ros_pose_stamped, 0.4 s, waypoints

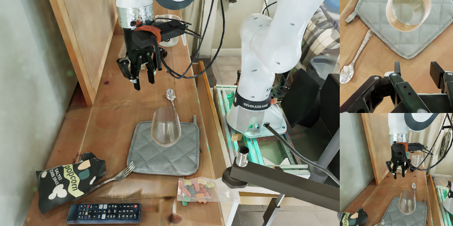R 370 122 179, -6 11 -99, 74 67 3, 47. Camera 286 736 610, 1 -75 -67, -100 -2 0
pose: {position: {x: 0.3701, y: 0.1219, z: 0.1786}, orientation: {x: -0.403, y: -0.913, z: -0.039, w: 0.049}}
gripper: {position: 0.0467}

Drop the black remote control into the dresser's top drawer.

pose: {position: {x: 0.4145, y: 0.3003, z: 0.1610}, orientation: {x: -0.164, y: -0.983, z: -0.007, w: 0.077}}
gripper: {position: 0.0658}
